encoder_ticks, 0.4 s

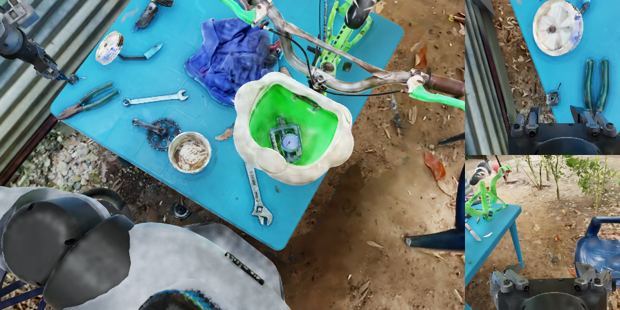R joints -132 51 109 121 52 -34 -56, 293 -450 314, 75 32 -58, 38 -93 -2, 90. L joints 133 -26 -87 -84 -24 40 55, 213 674 72, 17 -5 -98, -25 -97 0, 49. Camera 114 22 1036, 20 15 -97, 61 -80 0
545,2625,3291,3427,2640,1656,1414,90,3563,1755,1057,1092,1775,2501,2678,49

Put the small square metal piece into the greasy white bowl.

545,2625,3291,3427,2640,1656,1414,90,3541,1784,1137,1119,1715,2476,2610,50
